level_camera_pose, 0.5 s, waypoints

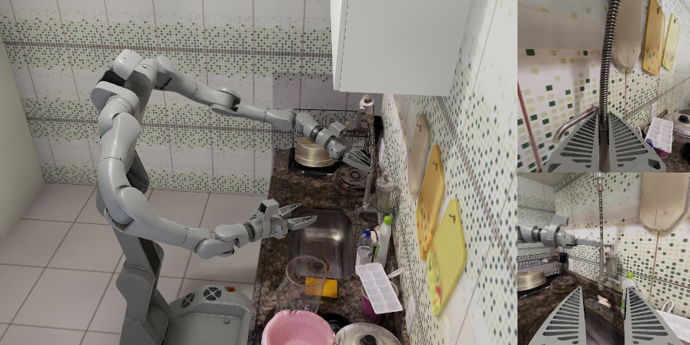R 163 1111 1376, 80 14 58, 58 0 -81, 70. L 414 1057 1581, 70 17 -69, -71 3 -71, 13. Camera 1431, 0 56 83, 100 0 0
R541778594580514558558500419070 L604764645570517431429503429013

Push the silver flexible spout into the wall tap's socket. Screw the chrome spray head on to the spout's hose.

R541778594580514558558500419072 L604764645570517431429503429044
